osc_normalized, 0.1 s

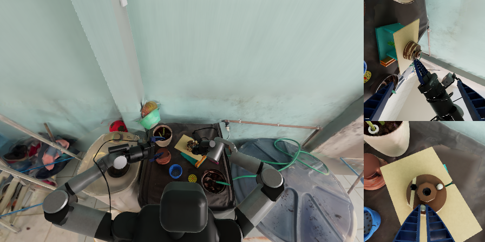R 490 -104 176, 53 35 -77, 58 -81 2, 8. L 430 103 278, 53 -77 -36, 47 -10 88, 101. Camera -51 -15 1063, 67 0 -75, 2 -100 1

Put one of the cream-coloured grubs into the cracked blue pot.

[0.004, -0.001, 0.008, -0.015, 0.045, 0.001, 1.00, 0.000, 0.000, 0.000, 0.000, 0.000, 0.000, -1.00]
